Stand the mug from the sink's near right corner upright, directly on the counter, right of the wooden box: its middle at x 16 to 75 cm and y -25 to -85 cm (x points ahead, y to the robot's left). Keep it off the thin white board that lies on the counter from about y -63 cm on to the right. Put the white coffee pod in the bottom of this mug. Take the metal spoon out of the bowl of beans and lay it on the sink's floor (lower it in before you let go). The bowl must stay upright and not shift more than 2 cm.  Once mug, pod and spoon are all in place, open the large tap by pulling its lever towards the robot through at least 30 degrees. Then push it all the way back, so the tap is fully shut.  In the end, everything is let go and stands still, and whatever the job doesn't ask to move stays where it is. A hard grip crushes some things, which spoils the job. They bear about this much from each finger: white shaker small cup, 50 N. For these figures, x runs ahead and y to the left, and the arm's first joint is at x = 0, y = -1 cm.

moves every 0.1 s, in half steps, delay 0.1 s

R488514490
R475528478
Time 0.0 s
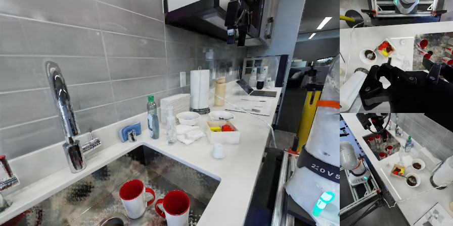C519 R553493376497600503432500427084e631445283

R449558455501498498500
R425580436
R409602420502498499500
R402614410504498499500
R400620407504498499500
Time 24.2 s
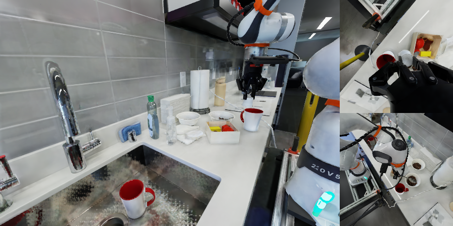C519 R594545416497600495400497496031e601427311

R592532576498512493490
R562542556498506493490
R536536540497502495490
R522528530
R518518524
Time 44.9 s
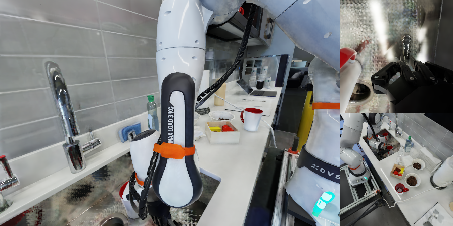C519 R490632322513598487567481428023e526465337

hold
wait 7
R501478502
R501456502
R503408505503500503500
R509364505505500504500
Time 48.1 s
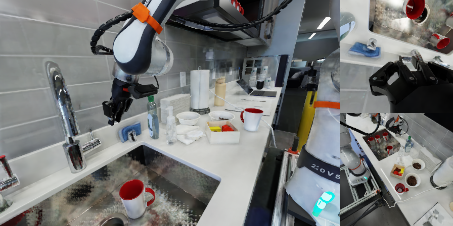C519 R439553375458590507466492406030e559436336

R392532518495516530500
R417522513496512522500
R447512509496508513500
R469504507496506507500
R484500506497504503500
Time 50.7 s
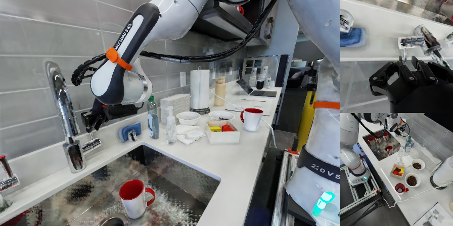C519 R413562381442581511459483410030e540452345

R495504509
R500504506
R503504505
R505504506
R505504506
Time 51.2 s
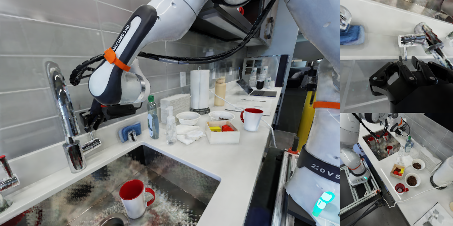C519 R412562382442581511459483410030e539453345

R503502503
hold
hold
hold
hold
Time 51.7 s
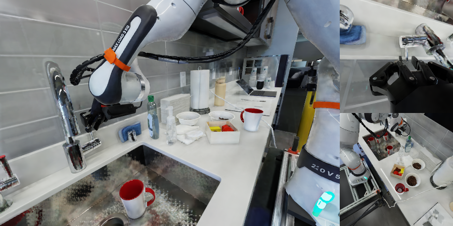C519 R412563382443582511460484410030e539453345

R502500501498502501470
R502500501498502501470
R502498501498502501473
R502500501498502501482
R503500503499502502491
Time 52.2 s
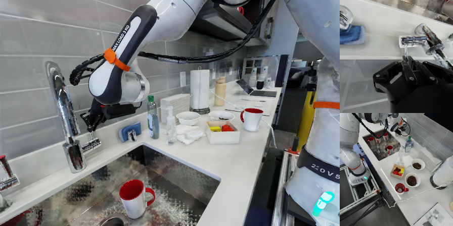C519 R412563382443582511459484410009e539453345

R503500503500502500491
R503500503500502500491
R503500503
R503500503
R503500503
R503500503
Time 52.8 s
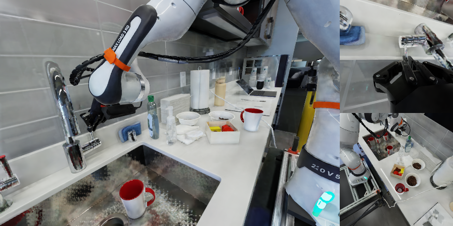C519 R412563382443582511459483410008e539453345

R516494496
R528490490
R543488484
R556488475
R568492468
R577498465
R582508462
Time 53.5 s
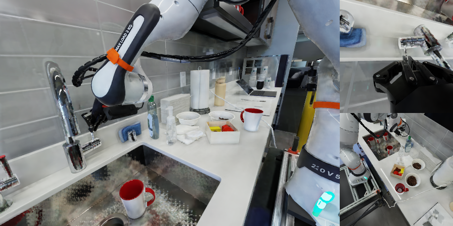C519 R415562380442581512458483411008e540451344

R583516460
R578524463
R573528466497498495491
R561526472497498495491
R551522478498496493492
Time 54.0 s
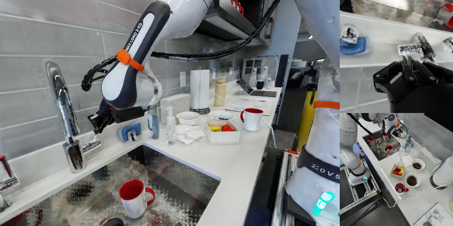C519 R422563377441580512458483411008e544448344

R543520482500496494492
R538516484500496494492
R536516486500496494492
R533514487500496494492
R531514486502496494492
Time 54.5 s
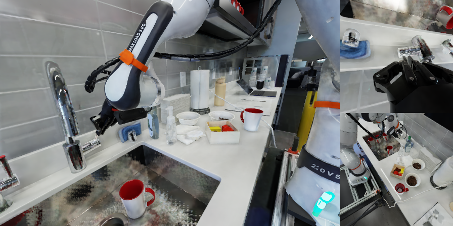C519 R424564376441580511458482411008e545447345

R531514486502496494492
R519506493502496494492
R504496501502496494493
R486488511502496494493
R471480519502496494493
R452478527
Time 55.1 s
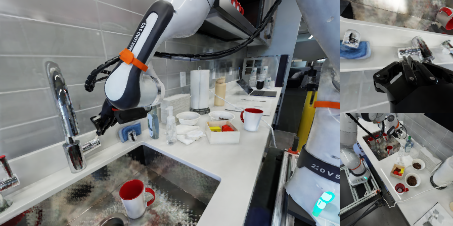C519 R424564376442581511458482411007e545447345

R437478535
R430484539
R433498536
R441514522
R500500500500500500500
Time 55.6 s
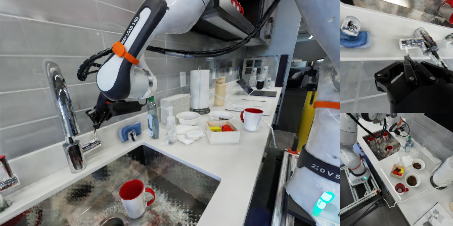C519 R418559381443581511458483411000e544448344

R500500500
R506498493
R505496491
R503496489
R502496486
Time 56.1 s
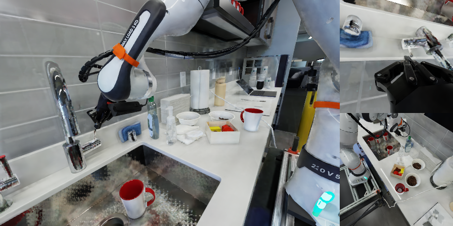C519 R418560383443582512457483411000e543449345

R502494486
R516498480
R531502472
R536510465502496501500
R535514460
R524516461
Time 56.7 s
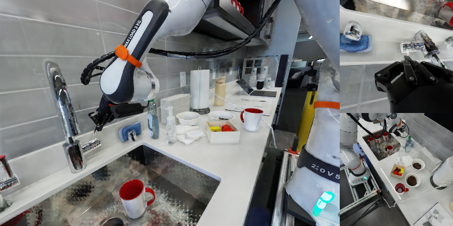C519 R421562380444582511457483411000e544448345

R513514462502494501500
R506506475
R500498485
R498494493
R499494496
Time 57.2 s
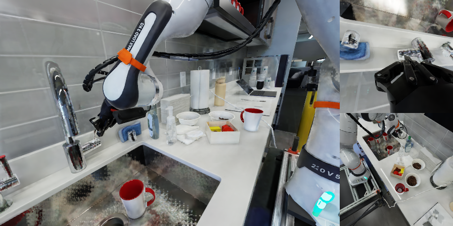C519 R424565375444582510459483411000e544448344

R499494496
R501496496
R501498498
hold
hold
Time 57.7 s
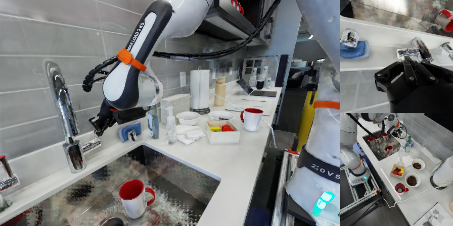C519 R423565375443582510460483410000e544447344

hold
hold
R494502507
R485504514
R476504518
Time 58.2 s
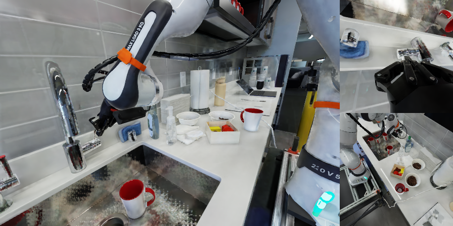C519 R423564375443582510460483410000e544447344

R468504524
R461506526
R457512527
R453518524
R451520523
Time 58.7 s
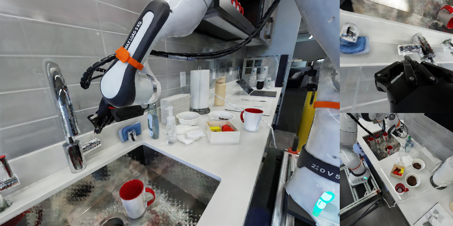C519 R421563377442581511460484410000e543448344

R451520523
R451518525
R453518525
R455518524
R458520523
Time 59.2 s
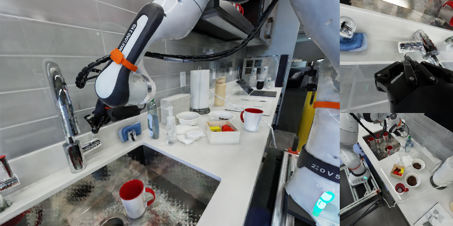C519 R417563379443581511460483410000e541450345

R460520521
R460522521
R460522521
R465522519
R470520518
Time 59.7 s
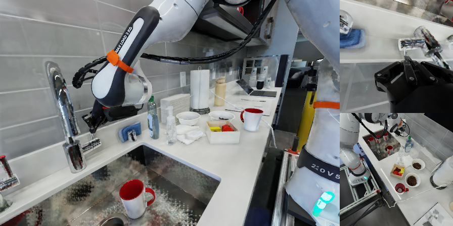C519 R414564380443581511459483410000e540452345

R472520517
R472520517
R472520517
R472520517
R472520517
R472520517
R484512510
R499502504
R518488497
R537474488
R559454484501500498524
R575436481500500500524
R580430484498500499540
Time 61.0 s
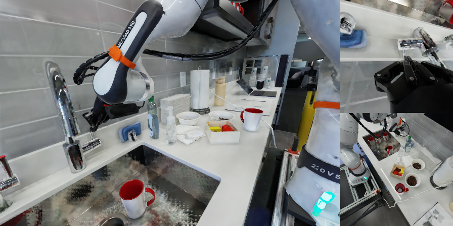C519 R417560379443581511460483410006e543449344

R579432486499500498531
R567446493499500498530
R554462493499500496521
R537482494499500496513
R525496495
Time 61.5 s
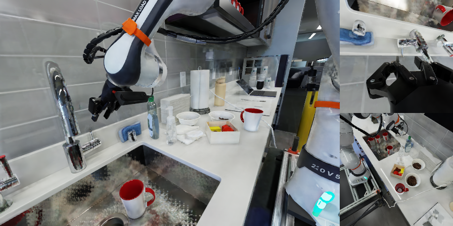C519 R427548377441580512459483410048e554440341

R513502498
R506504500
R504504501
hold
hold
